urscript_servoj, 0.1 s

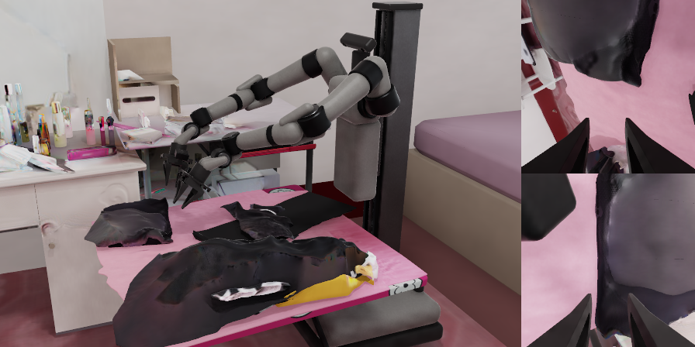R joints -54 32 -51 -73 1 19 -51, 612 -124 121, 32 37 -87, 95 -12 30, 30. L joints -62 11 -74 -70 -12 52 -31, 623 48 119, 64 12 -76, -77 10 -63, 29. Camera 955 1703 825, -32 -88 -34, -94 34 0
servoj([-0.9406, 0.5518, -0.8829, -1.2702, 0.0218, 0.3388, -0.8966]) # right
rq_move(171) # right
servoj([-1.0899, 0.1849, -1.2935, -1.2186, -0.2165, 0.9039, -0.5381]) # left
rq_move(173) # left

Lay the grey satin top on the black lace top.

rq_move(169) # right
servoj([-0.9914, 0.2193, -1.1983, -1.3085, -0.4211, 0.9349, -0.6615]) # left
rq_move(171) # left
